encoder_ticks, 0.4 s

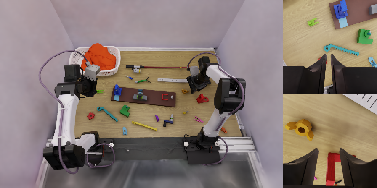R joints -3 106 73 -47 -5 -25, 343 -321 45, 18 9 -98, 39 -92 -2, 43. L joints 6 60 64 -57 18 23, 250 293 211, 59 -25 -77, -40 -92 0, 10. Camera -183 49 938, 49 -1 -87, -1 -100 1
2011,3256,2883,1513,1987,1759,43,2114,2733,2771,1403,2256,2309,10

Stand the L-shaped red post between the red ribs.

1986,3205,2821,1572,1980,1785,44,2114,2733,2771,1403,2256,2309,10
